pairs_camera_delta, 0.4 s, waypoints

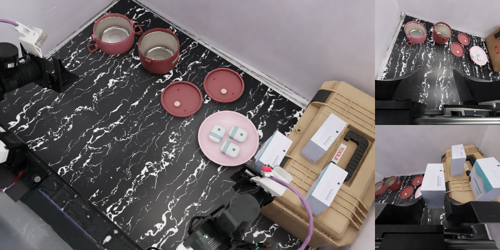R 178 104 896, 53 -67 51, 81 59 -7, 46. L -352 -155 1061, 59 -44 68, 80 40 -44, 92. Camera 1131, 3 -45 -89

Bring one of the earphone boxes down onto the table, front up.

R: position x=-115 y=-50 z=+38 rotation rx=-2.1 ry=-31.3 rz=+4.9 grip=-5 | L: position x=+0 y=+0 z=+0
